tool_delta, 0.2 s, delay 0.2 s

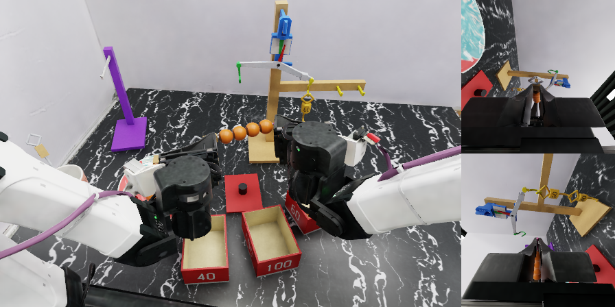R 97 357 477, 12 4 99, 14 99 -6, 5. L -52 369 429, -12 4 99, -8 -100 4, 15. Camera 552, -1 68 73, 100 2 0

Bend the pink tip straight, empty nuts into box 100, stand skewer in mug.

R500498500501498502498 L499500501500499498485
